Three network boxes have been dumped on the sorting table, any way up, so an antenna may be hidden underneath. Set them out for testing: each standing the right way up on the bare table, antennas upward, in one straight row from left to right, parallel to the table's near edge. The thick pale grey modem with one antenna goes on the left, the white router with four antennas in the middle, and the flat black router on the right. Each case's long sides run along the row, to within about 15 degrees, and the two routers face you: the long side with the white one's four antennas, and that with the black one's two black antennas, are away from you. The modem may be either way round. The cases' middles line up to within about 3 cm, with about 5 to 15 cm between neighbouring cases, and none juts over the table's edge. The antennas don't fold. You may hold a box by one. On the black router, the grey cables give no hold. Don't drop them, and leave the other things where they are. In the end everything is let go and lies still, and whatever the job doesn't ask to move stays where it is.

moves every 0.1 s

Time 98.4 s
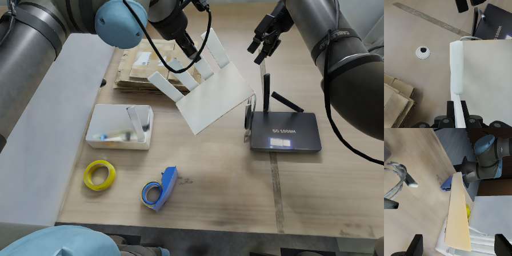C562 R544629378440551438456414472081 L501619371541591509538492408009

R542472479520508486500 L492526509498520518492
R544471470522508485500 L498535506498522520492
R546472460523508484500 L510548500499523521491
R545473459523508484500 L519555496500522520491
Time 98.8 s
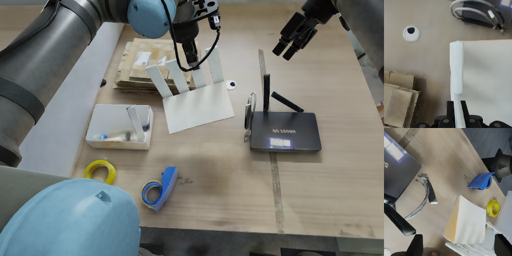C562 R559619369447575460439434457081 L500630374519598499514496401009

R544475456522508485500 L524556492501518516492
R543476456522508485500 L521551492501514512492
R543477454522508485500 L514539494501508507491
R542478454522508485500 L509530496501506505492
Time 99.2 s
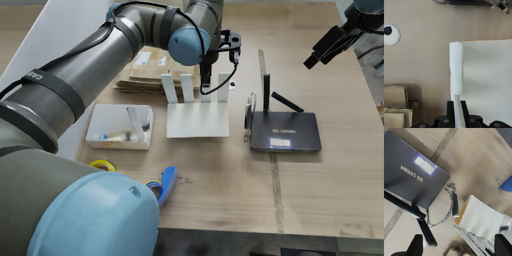C562 R577609351463593493422465448081 L508649371502600498495498400009

R542479452522508485500 L504519499500503502492
R542480452522508485500 L502514500
R542480452523508485500 L500507501
R542480453523508484500 L500504500
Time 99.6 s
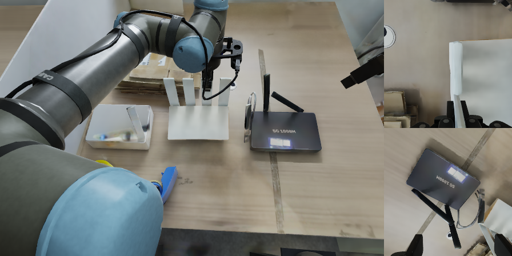C562 R591603336479596519414491450081 L509653370501600498493498400009

R537484460521507486500
R531487466518507488500
R521493477514505491500
R514495483511504493500
